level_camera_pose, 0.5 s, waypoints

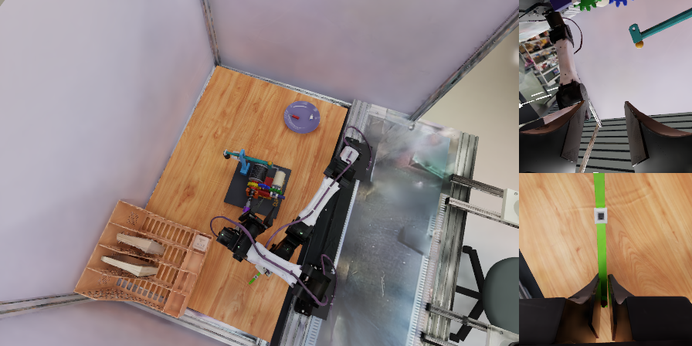R 37 1287 22, -54 66 -52, -70 -1 72, 9. L 27 1118 224, 41 38 83, -78 -33 53, 47. Camera 1349, 0 95 30, 100 0 0
R509822256446566448430499572009 L507779306541538583422467553047

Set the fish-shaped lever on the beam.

R529794272457560433417502555000
